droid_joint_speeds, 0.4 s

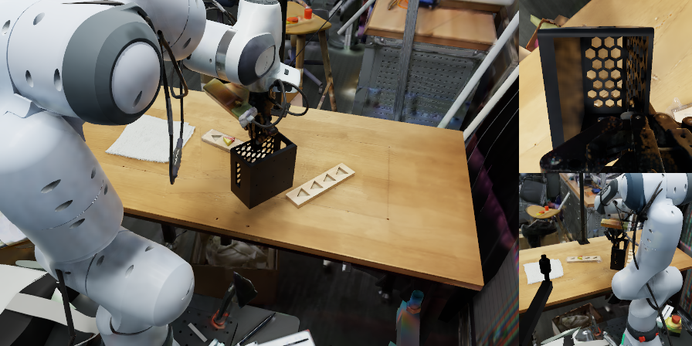R joints -9 -12 -1 -137 1 126 25, 465 -69 183, 0 3 -100, 59 81 3, 5. Camera -300 -320 805, 71 23 -66, 30 -95 1

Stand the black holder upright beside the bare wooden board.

[-0.02, 0.09, -0.19, 0.16, -0.03, -0.07, -0.91, 1.00]
